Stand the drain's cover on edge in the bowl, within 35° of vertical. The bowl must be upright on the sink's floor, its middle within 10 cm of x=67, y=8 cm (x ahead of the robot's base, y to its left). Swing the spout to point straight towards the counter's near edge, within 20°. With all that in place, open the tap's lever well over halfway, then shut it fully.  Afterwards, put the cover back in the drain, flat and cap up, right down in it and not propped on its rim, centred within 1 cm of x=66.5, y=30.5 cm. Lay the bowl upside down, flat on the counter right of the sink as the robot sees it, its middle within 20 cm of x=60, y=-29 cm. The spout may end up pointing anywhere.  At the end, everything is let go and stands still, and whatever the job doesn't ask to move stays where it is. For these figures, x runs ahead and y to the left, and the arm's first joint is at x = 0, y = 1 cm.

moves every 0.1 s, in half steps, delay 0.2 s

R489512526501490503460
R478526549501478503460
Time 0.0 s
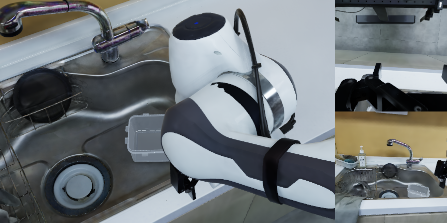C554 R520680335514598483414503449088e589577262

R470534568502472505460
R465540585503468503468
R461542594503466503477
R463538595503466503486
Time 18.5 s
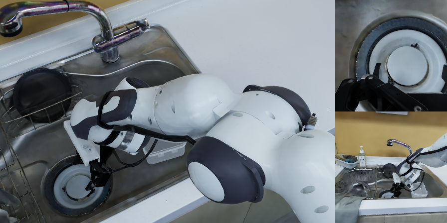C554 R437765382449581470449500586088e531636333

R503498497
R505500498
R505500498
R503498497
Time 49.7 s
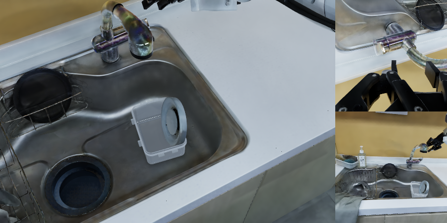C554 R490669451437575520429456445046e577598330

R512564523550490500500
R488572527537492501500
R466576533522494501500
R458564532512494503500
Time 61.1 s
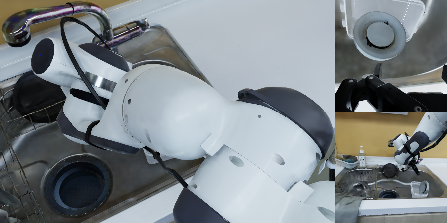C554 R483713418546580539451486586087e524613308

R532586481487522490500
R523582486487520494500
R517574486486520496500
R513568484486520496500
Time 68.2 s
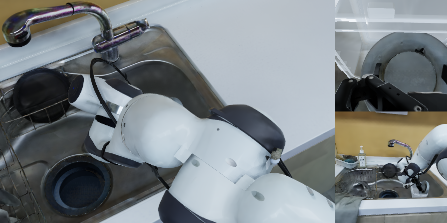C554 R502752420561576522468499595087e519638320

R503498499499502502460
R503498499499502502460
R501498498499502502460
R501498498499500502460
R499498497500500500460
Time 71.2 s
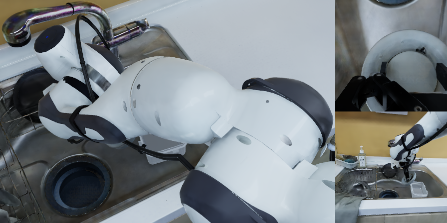C554 R464724400521597509461500592073e527614314

R441534459481494538490
R453534467484494532490
R455542467483494534490
R453552468482494536490
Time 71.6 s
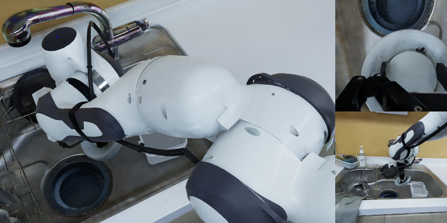C554 R454728394504600501458501591073e529613315

R459554473484494532490
R461566479486494533490
R459578480486494533490
R462578483486494531490
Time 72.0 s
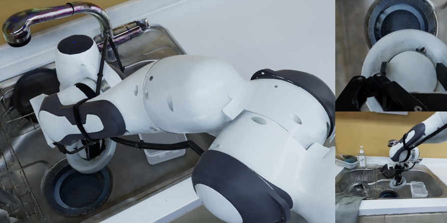C554 R446733387488599492454501589073e530614319

R463586486485496529490
R462590488485496529490
R461592490487496529490
R467574501490498522490
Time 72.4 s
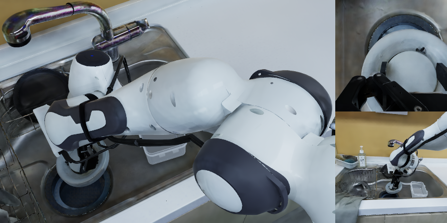C554 R440743382474595483450501587073e531619324

R474570509494502515490
R480564515497502512490
R482560516499504508490
R485558515499504508490
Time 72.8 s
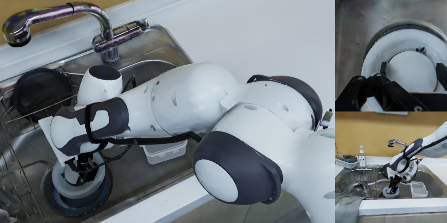C554 R436752379466591478448502585073e531625329

R488554517499504506490
R491548516499504506490
R493544516499504506490
R493540516
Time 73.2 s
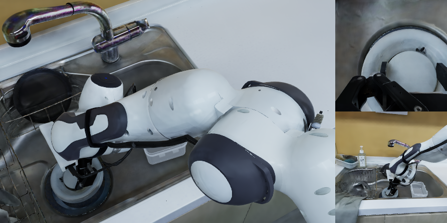C554 R434758379464590477448501585073e530630330

R495540517
R495540515
R497536516
R497530516
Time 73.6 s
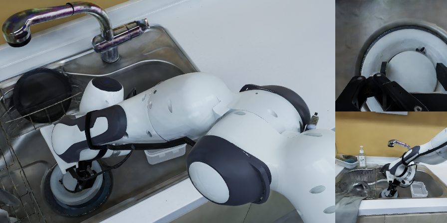C554 R433761378463590476448501585073e530633331

R499526517
R500524515
R500522515
R500522515
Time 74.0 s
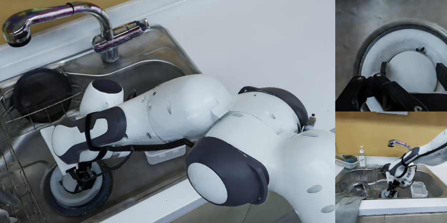C554 R433762379463590476448501585073e529634331

R501522513
R502516510
R501510507
R500502504
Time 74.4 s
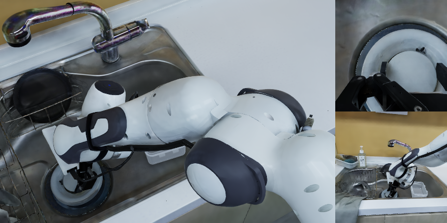C554 R433764380461589477449500586073e529636332

hold
R502496501
R503496499
R503498497
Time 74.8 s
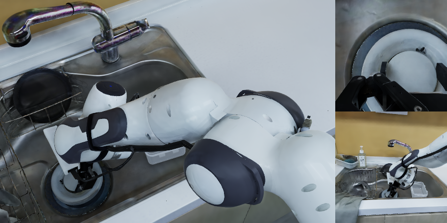C554 R432765381460589477450500586073e529637332

R504498495
R504498495
R502498495
R502498495
R503496497
R503496497
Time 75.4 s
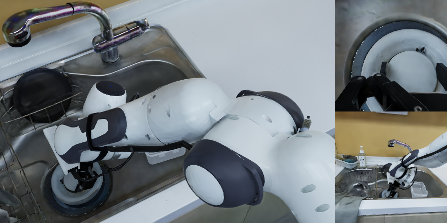C554 R432765381461589478450500586073e529637332

R505496498
R503496497
R503496497
R503496497
R504498495
R504500495
R503500497
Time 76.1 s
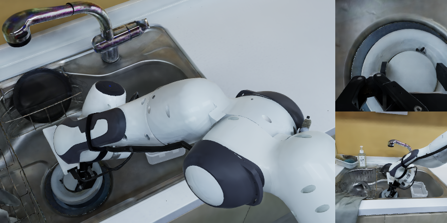C554 R432765381461589478450499586073e529637332

hold
hold
hold
R498512499
